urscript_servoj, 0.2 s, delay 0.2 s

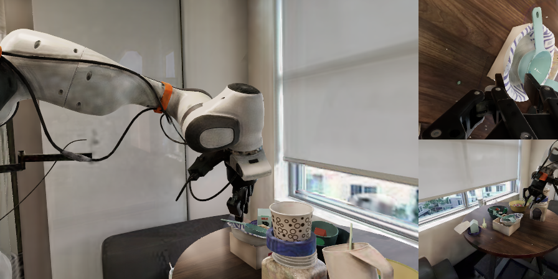R joints -3 -9 2 -119 26 120 43, 562 71 167, 20 37 -90, 77 50 38, 31. Camera 162 -555 412, 44 89 -7, 89 -45 -2
servoj([-0.0457, -0.1529, 0.0292, -2.0856, 0.4457, 2.1004, 0.7568])
rq_move(164)

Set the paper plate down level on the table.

servoj([-0.0310, -0.2288, 0.1249, -2.3375, 0.4889, 2.5089, 0.9356])
rq_move(163)
